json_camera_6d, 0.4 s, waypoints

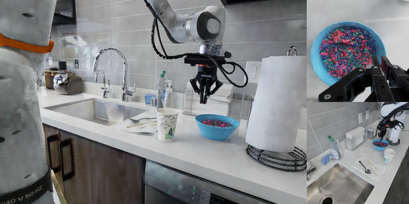R 206 -5 722, -6 98 21, -82 -16 55, 11. Camera 294, 3 -98 -22
{"arm": {"position": [0.206, -0.005, 0.722], "rotation": [-0.567, 0.142, -0.811, -0.822, -0.164, 0.546], "gripper": 0.011}}

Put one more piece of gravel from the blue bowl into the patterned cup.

{"arm": {"position": [0.084, -0.002, 0.675], "rotation": [-0.705, 0.131, -0.697, -0.709, -0.172, 0.684], "gripper": 0.000}}
